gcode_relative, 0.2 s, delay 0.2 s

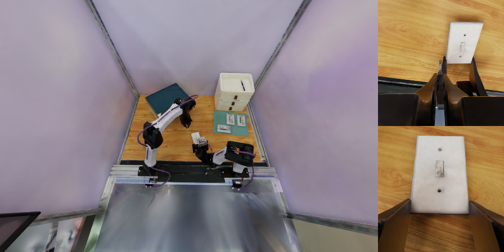R 215 -40 27, 91 26 -32, 28 -96 1, 70. L 301 49 163, 13 -5 -99, 30 -95 9, 5. Camera -158 25 954, 50 1 -86, 2 -100 0

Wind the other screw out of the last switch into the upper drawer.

T1 G91 G1 X0.0 Y0.0 Z0.0 A0.0 B0.0 C0.0 S56.0
T2 G91 G1 X14.1 Y18.8 Z14.3 A0.1 B-2.0 C-8.0 S0.0
